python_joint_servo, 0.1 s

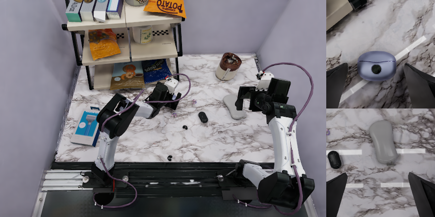R joints -13 59 57 -40 -11 -10, 290 -341 204, 75 3 -66, 3 -100 -1, 104. L joints -36 119 62 31 -2 -1, 436 -1 26, 74 -49 -45, -56 -83 -1, 91. Camera -184 54 959, 50 -1 -86, -1 -100 1
right.servo_j([-0.220, 1.038, 1.001, -0.696, -0.185, -0.167])
right.gripper.move(0.104)
left.servo_j([-0.629, 2.082, 1.076, 0.547, -0.032, -0.022])
left.gripper.move(0.091)

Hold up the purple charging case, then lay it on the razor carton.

right.servo_j([-0.214, 1.037, 1.002, -0.684, -0.191, -0.165])
right.gripper.move(0.064)
left.servo_j([-0.629, 2.082, 1.076, 0.547, -0.033, -0.023])
left.gripper.move(0.051)
